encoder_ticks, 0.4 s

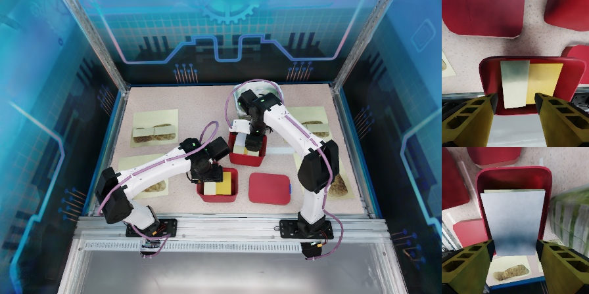R joints 33 109 102 -78 0 -47, 319 -105 162, 8 5 -100, 98 -18 7, 63. L joints -55 88 74 -70 1 -56, 161 70 142, 5 -8 -100, 1 -100 8, 59. Camera -155 -9 975, 48 4 -88, 1 -100 -4
2421,3284,3212,1157,2053,1512,63,1418,3045,2887,1247,2056,1408,59

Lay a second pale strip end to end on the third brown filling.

2381,3313,3374,1115,2072,1624,52,1424,3101,2887,1247,2055,1408,60
